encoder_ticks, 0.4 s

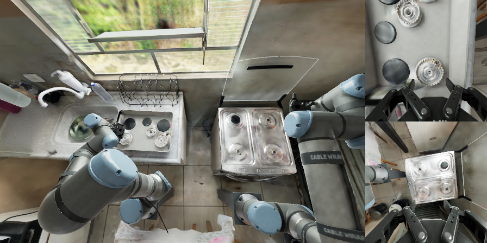R joints -92 -77 -104 -89 90 -83, 390 -449 411, 0 0 -100, 99 -16 0, 80. L joints -45 -97 -128 -45 90 137, 397 511 147, 0 0 -100, -100 4 0, 88. Camera 145 -1 1083, 37 9 -93, 3 -100 -8
996,1172,866,1033,3069,1102,80,1537,940,594,1538,3071,3612,88

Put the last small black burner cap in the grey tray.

996,1172,866,1033,3069,1102,80,1446,1090,629,1356,3072,3520,88
